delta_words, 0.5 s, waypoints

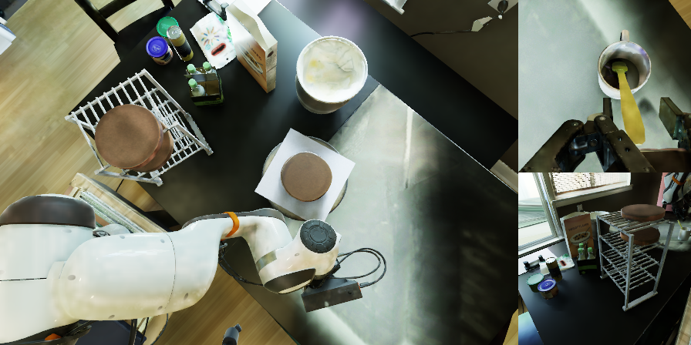R 135 785 -234, 13 86 -49, -96 -1 -27, 50. Camera 968, -4 99 11, 100 4 0

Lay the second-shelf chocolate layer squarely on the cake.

R left 84 up 79 away 75 tipaway 5 cw 13 tipleft 2 open 1
